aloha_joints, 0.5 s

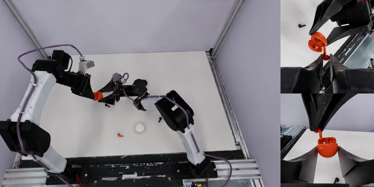R joints 38 131 77 73 -58 16, 340 147 186, -12 97 19, 99 12 1, 49. L joints -5 100 100 -77 39 21, 318 179 227, 11 -64 -76, -55 -68 49, 15. Camera -83 -31 918, 50 -2 -86, -4 -100 0
[-0.094, 1.747, 1.737, -1.338, 0.674, 0.367, 0.18, 0.655, 2.292, 1.352, 1.280, -1.009, 0.271, 0.59]

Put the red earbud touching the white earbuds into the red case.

[-0.117, 1.744, 1.670, -1.243, 0.666, 0.333, 0.00, 0.655, 2.292, 1.352, 1.280, -1.008, 0.271, 0.08]
